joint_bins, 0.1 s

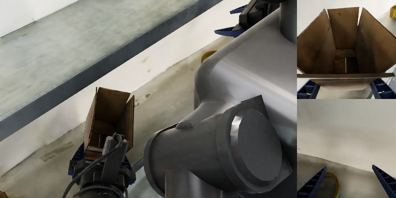R joints 18 -22 -34 -143 123 -70 71, 344 -322 132, 80 20 -57, 25 -97 2, 101. L joints 45 45 0 -132 -57 -21 25, 269 205 82, 77 -56 -31, -64 -70 -33, 82. Camera -123 416 788, 47 -43 -77, -67 -74 0

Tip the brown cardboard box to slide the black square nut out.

128 128 128 128 128 128 128 255 128 129 128 128 128 129 128 190
